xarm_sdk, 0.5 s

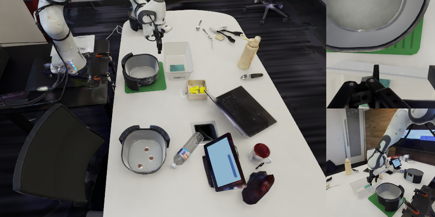R 560 86 175, -3 -6 -100, 0 100 -6, 67. Camera 443 -1034 1120, 7 55 -83, 99 -13 0
arm.set_servo_cartesian([559.6, 86.2, 174.8, -176.6, -1.6, -180.0])
arm.set_gripper_position(648)

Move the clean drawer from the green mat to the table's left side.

arm.set_servo_cartesian([484.9, 104.8, 182.6, -173.0, 0.3, -178.3])
arm.set_gripper_position(519)
